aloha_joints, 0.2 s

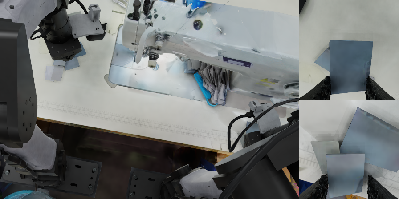R joints -53 92 45 -42 0 -76, 143 -335 14, 0 -1 -100, 38 -93 1, 44. L joints 7 96 61 -55 0 62, 280 176 59, 0 0 -100, -82 -57 0, 39. Camera -3 -2 708, 30 -7 -95, 17 -98 12
[0.125, 1.680, 1.071, -0.963, -0.005, 1.083, 0.42, -0.927, 1.600, 0.781, -0.738, 0.003, -1.328, 0.47]

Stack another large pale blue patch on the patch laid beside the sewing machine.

[0.056, 1.537, 0.924, -0.948, -0.054, 0.910, 0.39, -0.923, 1.607, 0.779, -0.743, 0.003, -1.325, 0.41]
